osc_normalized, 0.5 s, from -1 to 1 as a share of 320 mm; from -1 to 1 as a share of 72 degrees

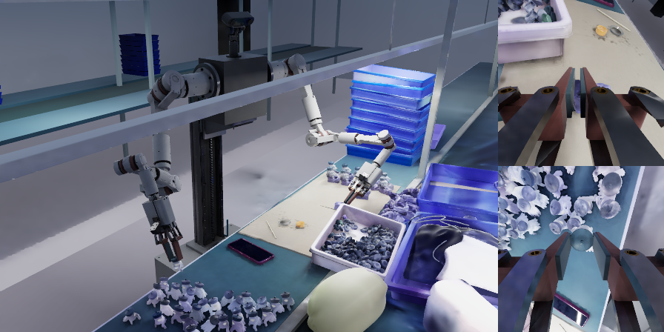R 534 -715 111, 38 6 -92, -89 -26 -38, 27. L 626 110 67, -11 -80 -60, -97 -5 24, 6. Base. Camera 1629 -1482 892, -66 66 -34, 71 71 0

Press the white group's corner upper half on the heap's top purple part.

[0.000, 0.000, 0.000, 0.000, 0.000, 0.000, 1.00, -0.166, -0.261, 0.012, -0.274, -0.162, -0.070, 1.00, 0.000, 0.000, 0.000]
